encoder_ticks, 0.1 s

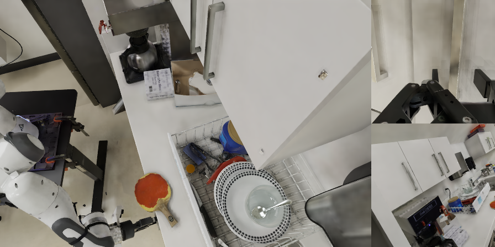R joints -51 74 4 -79 99 125 -65, 601 -401 -112, 88 26 -41, 39 13 91, 53. Camera 739 -510 1071, 3 45 -89, 100 -8 -1
1464,2886,2098,1146,3174,3476,1311,53

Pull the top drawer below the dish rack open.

1466,2892,2100,1154,3183,3485,1322,54
